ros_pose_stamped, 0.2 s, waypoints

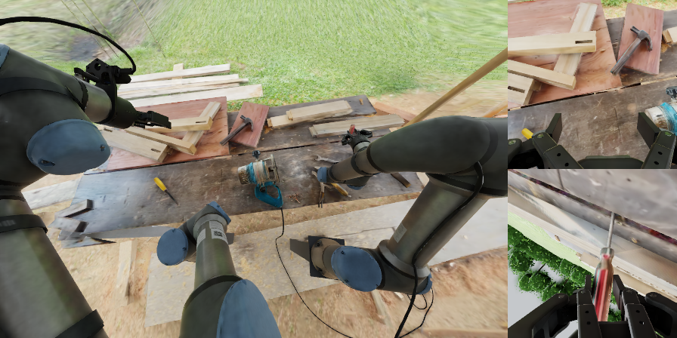R 634 -470 93, 90 -11 -42, -12 86 -49, 27. L 369 365 407, 46 0 -89, 2 -100 1, 88. Camera 74 -7 764, 40 9 -91, 9 -99 -6
right_pose: {position: {x: 0.6339, y: -0.4698, z: 0.0932}, orientation: {x: -0.189, y: 0.821, z: -0.184, w: 0.507}}
right_gripper: {position: 0.0271}
left_pose: {position: {x: 0.3694, y: 0.3651, z: 0.4070}, orientation: {x: 0.972, y: 0.011, z: 0.235, w: 0.004}}
left_gripper: {position: 0.0876}

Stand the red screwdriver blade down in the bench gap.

right_pose: {position: {x: 0.6329, y: -0.4699, z: 0.0637}, orientation: {x: -0.188, y: 0.820, z: -0.186, w: 0.508}}
right_gripper: {position: 0.0002}
